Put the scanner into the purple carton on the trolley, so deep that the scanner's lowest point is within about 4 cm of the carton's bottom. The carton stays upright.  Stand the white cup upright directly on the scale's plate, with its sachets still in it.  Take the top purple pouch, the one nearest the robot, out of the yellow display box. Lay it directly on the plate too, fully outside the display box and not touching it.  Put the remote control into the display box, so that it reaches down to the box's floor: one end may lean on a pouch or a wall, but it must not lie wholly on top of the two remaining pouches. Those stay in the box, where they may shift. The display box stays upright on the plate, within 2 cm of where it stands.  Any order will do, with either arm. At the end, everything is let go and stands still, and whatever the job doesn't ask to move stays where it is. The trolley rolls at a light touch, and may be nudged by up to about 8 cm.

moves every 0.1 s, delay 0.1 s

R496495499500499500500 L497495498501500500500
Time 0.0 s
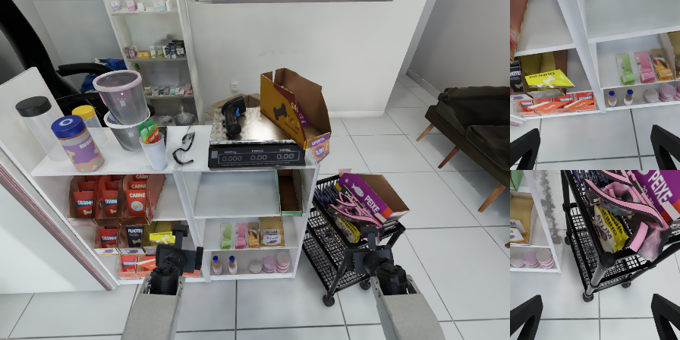C543 R592689359507563577599486502089e583655208 L447687359494562578599513497089e454655208 E500542

R489491497500497501500 L495492495502499499500
R480480495501494502500 L486482489504498499500
R471470494501491502500 L480474484505497499500
R463461491501488502500 L474467479507497499500
R461458490501487503500 L471463477508496499500
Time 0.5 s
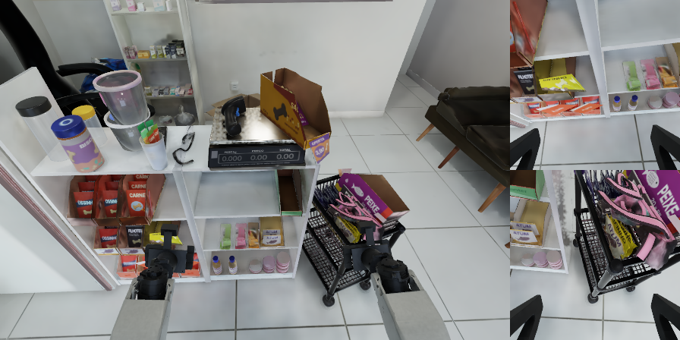C543 R586680358500564577599487511089e586654208 L440678355492557581599512501089e452654203 E500542

R462455490501487503500 L470461475508496499500
R461455490501487503500 L472461476508496498500
R459454490501487503500 L473461477509497498500
R460452491502487503500 L473461477509497498500
R461451492502487503500 L473462476508496498500
